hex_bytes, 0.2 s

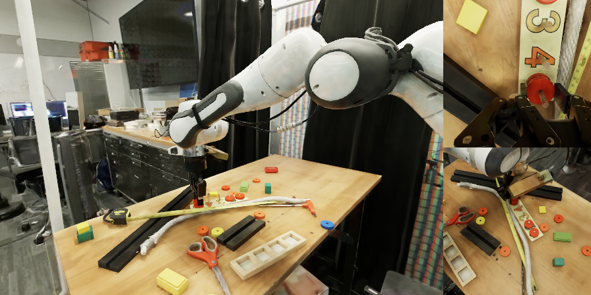R -97 365 728, 2 100 -1, 39 -2 -92, 35. Camera 406, -1 24 97, 100 4 0

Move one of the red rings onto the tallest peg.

7FB7FD820800800800CCB
